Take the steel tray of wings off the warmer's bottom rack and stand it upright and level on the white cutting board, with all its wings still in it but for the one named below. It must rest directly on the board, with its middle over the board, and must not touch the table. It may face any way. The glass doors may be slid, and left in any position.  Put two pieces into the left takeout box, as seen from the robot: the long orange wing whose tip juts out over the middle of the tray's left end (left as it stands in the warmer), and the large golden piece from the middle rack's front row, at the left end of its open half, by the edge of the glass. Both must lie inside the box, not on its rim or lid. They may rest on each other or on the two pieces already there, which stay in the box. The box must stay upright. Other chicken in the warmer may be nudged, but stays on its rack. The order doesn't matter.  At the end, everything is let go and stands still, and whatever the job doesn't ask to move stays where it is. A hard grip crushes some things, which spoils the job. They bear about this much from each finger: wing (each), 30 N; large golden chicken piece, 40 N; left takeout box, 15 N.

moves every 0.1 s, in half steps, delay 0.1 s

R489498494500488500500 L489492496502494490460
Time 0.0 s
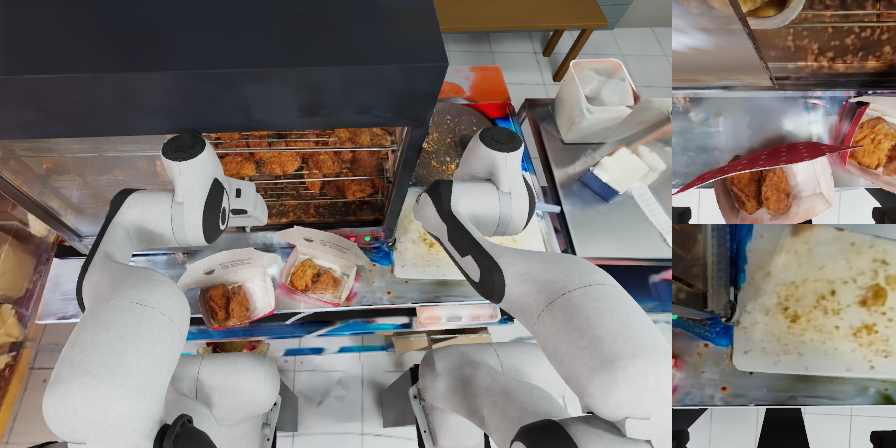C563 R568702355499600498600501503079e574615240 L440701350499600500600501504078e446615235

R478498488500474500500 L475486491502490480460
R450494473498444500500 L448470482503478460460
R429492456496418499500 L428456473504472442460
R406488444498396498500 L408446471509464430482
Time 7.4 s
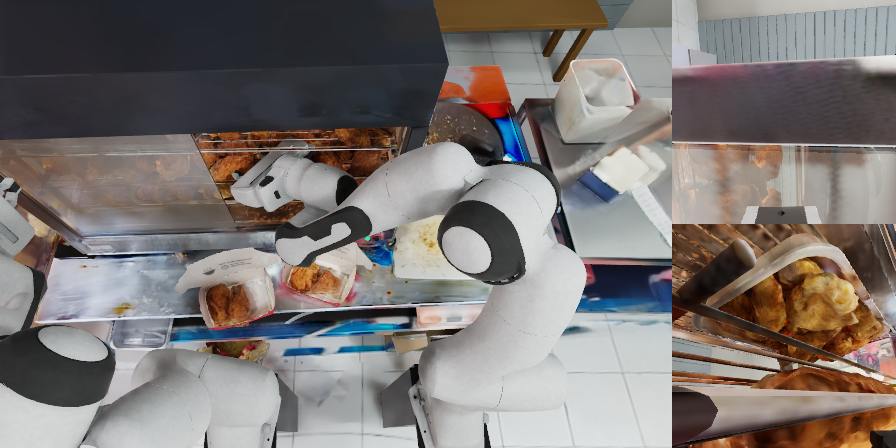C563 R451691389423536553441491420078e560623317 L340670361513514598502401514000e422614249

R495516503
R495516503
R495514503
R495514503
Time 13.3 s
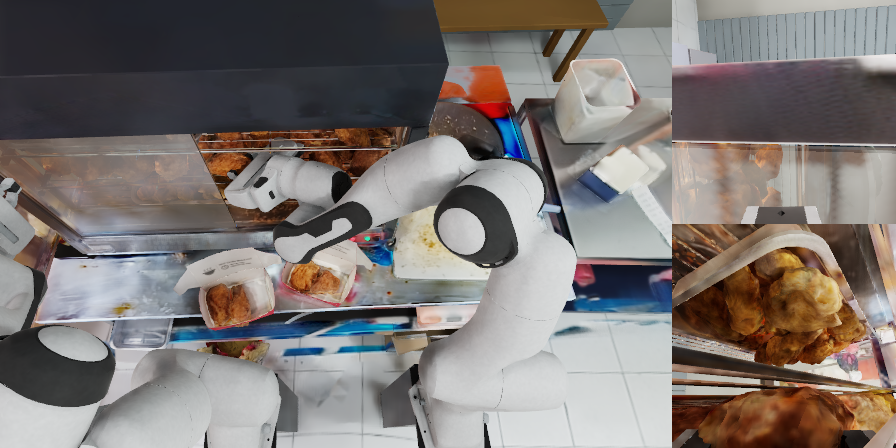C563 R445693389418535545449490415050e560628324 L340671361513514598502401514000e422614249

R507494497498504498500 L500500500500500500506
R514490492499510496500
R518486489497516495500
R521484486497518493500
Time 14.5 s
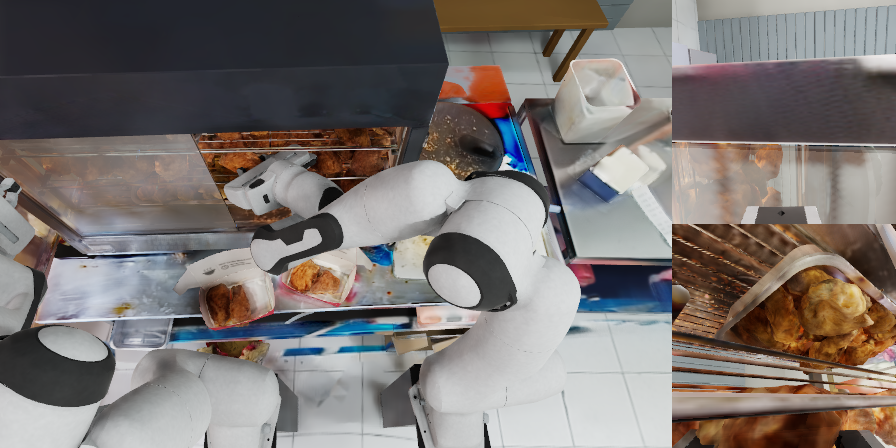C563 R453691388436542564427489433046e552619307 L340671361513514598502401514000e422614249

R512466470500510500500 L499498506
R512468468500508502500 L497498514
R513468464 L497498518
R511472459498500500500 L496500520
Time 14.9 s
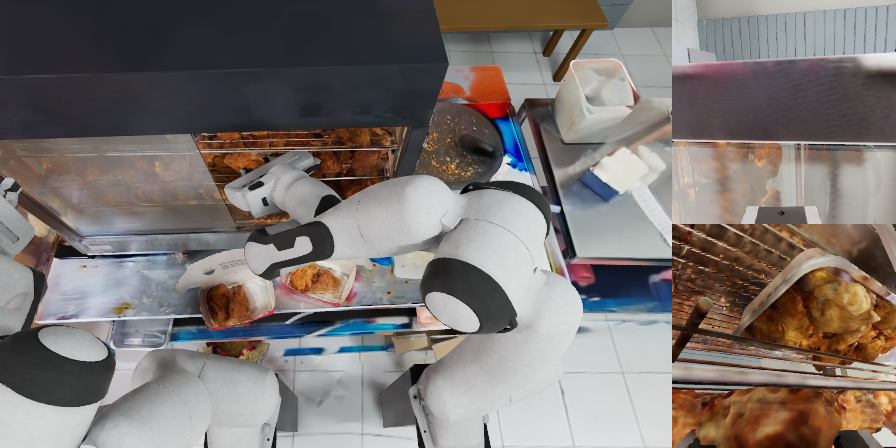C563 R456689386440542568422490438045e550616300 L340670361513514598502401514000e422614249

R513474452 L494500521
R512476445496496497500 L492500521
R514472435494494497500 L490500521
R516472426491492496500 L488500520
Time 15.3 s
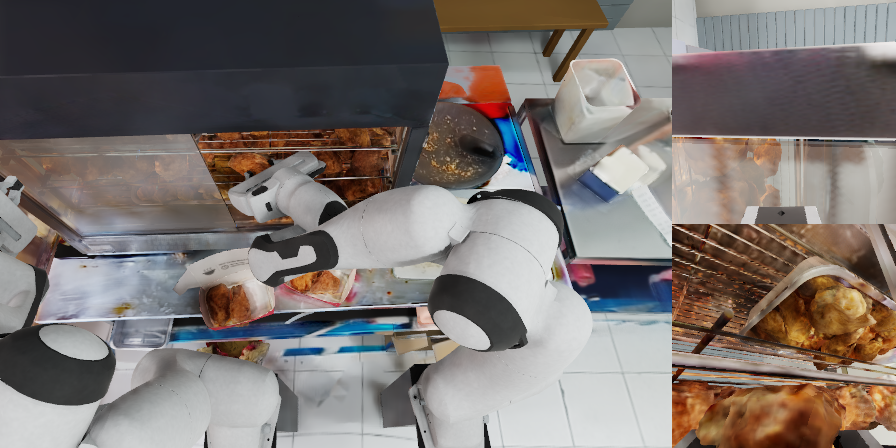C563 R459687382442543569422492438045e552614294 L341670363514514598502401514000e422614250

R518472410489486492500 L488498520
R523474394488482490500 L486498520
R525490387482478478500 L487498518
R529508383477478467500 L485500518
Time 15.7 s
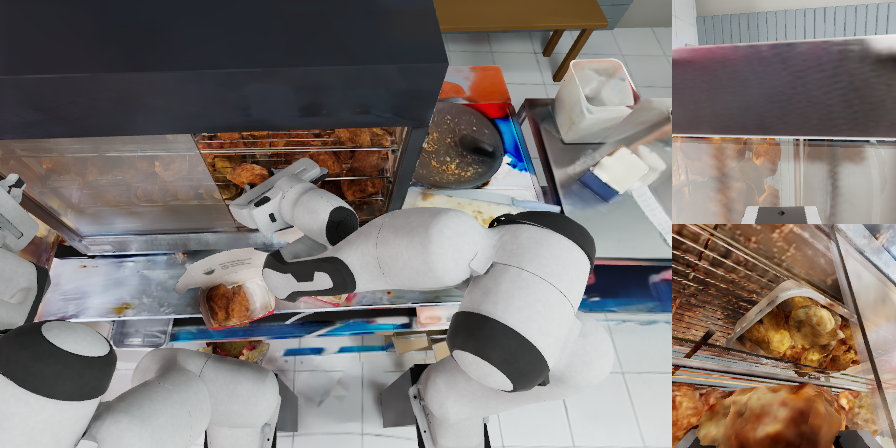C563 R460685371438548563426493433045e556611283 L342670364514514598502401514000e422614250

R522530380471476456500 L485500518
R512544376467476449506 L484500519
R501560380466480453500 L486498522
R492570389467484457500 L485498524
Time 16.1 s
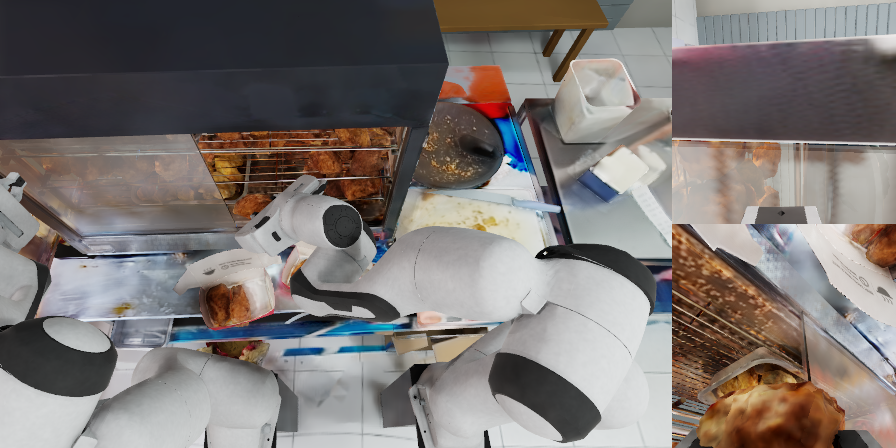C563 R463691356444569547435499424045e566609273 L341671365514514598501401514000e421614251

R489588403472492464500 L493498525
R487604414475500469500 L501498527
R483618426476510477500 L525498529
R478630431477516482500 L548498529
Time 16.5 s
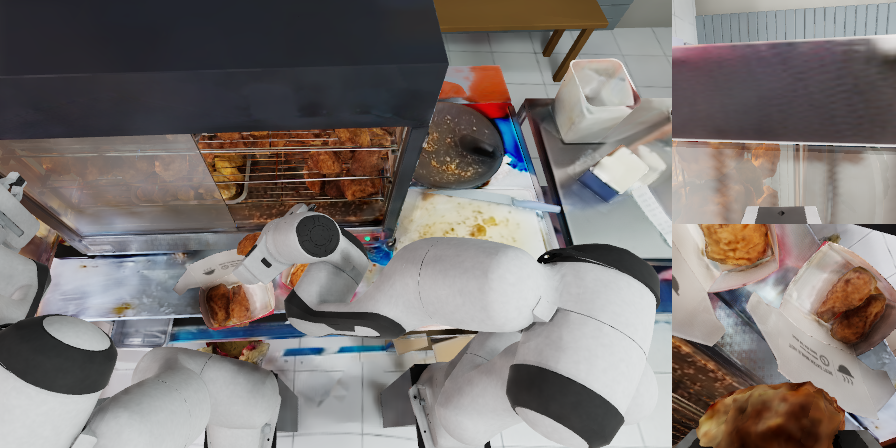C563 R462704341456584532439498421045e567609273 L341671365514514598501401514000e422614251

R477624445481520484500 L570498529
R477612457484520487500 L590498531
R478582474489516494500 L586498530
R474554485492514499500 L578500530
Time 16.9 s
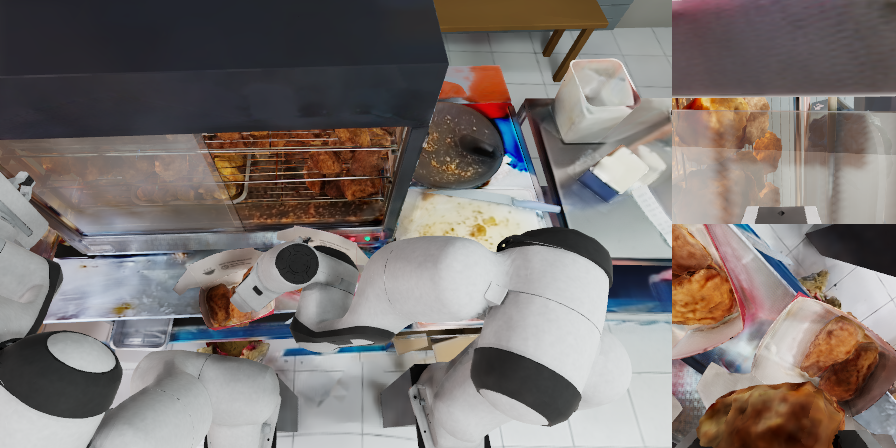C563 R461723330466590526434497425045e558610278 L347671365512515598501401515000e423614247

R476526498496510501500 L558500529
R477508504498508502500 L539500530
R481498505 L521500516
R483494505 L508500503
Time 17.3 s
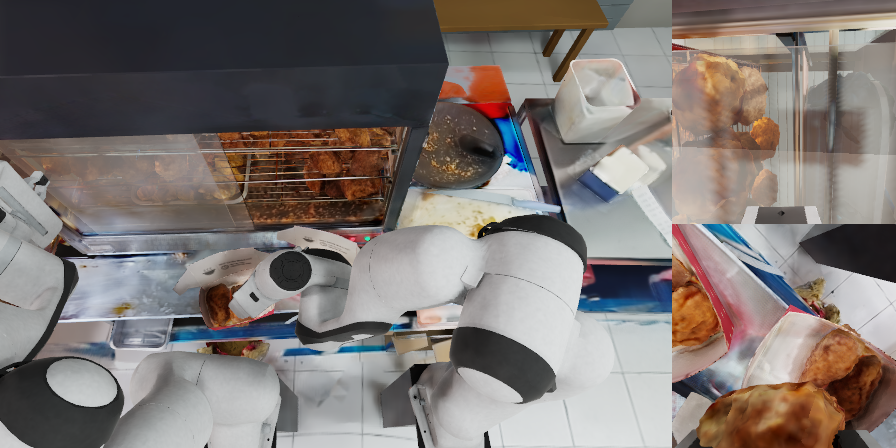C563 R460728329468592524431495428044e554611283 L353670365513514598500401514000e424615242

R487496504 L492500488
R487496504 L478500476
R489498504 L452500475
R493500503 L430498481
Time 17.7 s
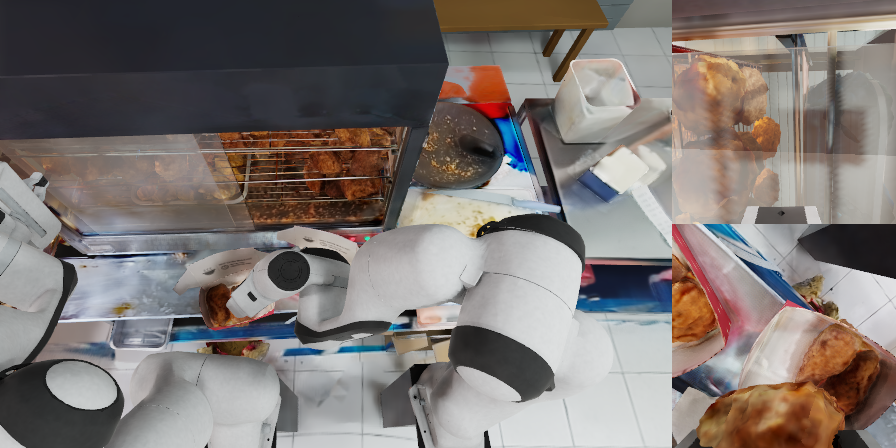C563 R459728329468591525430495429044e554611283 L352671364513514598502401514000e424615242

R497502504 L422498492
R500502502 L422502504
L443504522
L462506532494502501500
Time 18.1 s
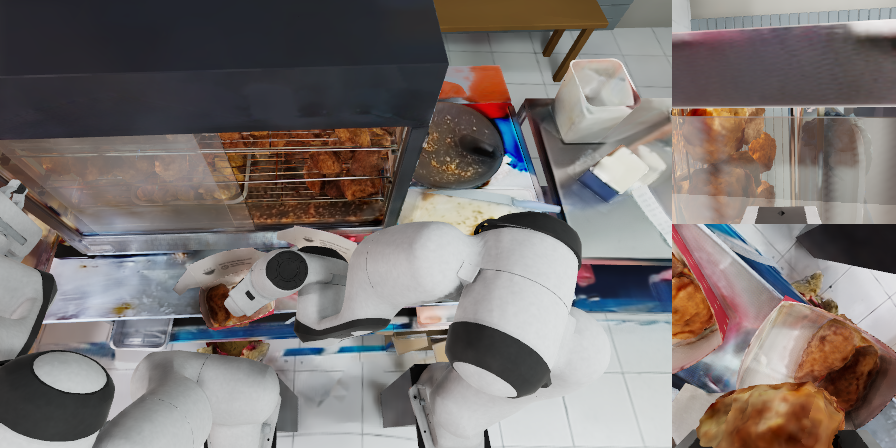C563 R458728329467591525430494429044e553612284 L343670360513511599501401511000e423615244

L476504532494502501500
L481502525
L483500517
L484498511
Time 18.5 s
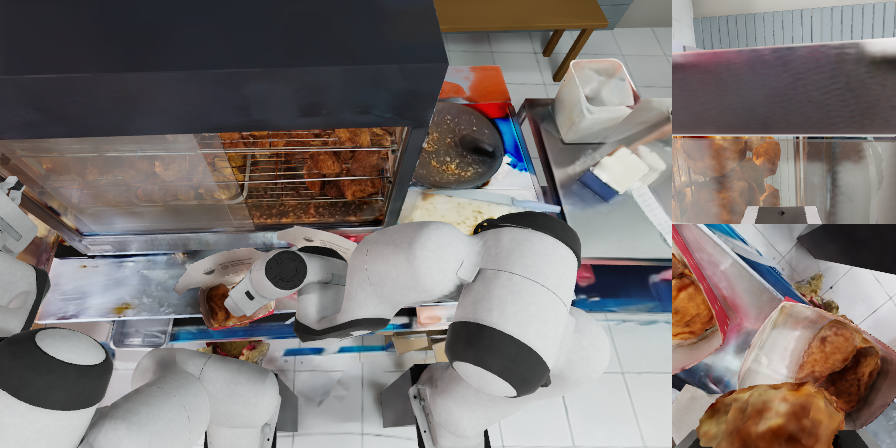C563 R458728329468591525429495429044e553612284 L341671363514513598503401513000e421614249

L484498509
L488498510
L492498509
L497500506
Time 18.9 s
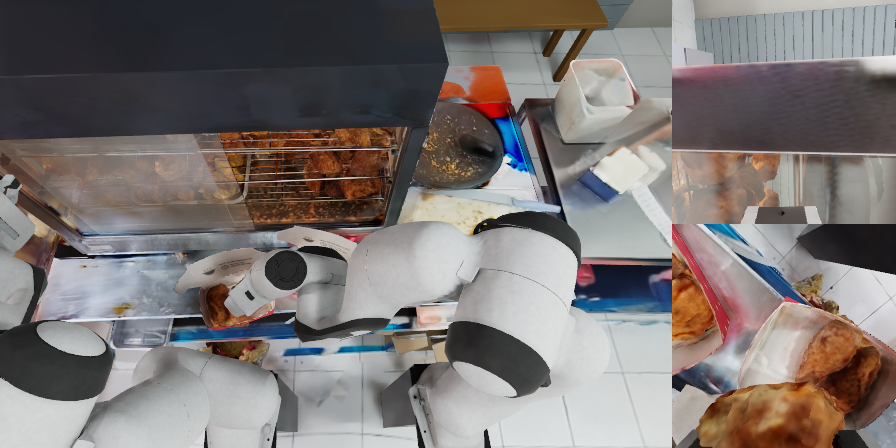C563 R458728329468591525429495429044e553612284 L340670363514514598502401513000e421614251

hold
hold
hold
hold
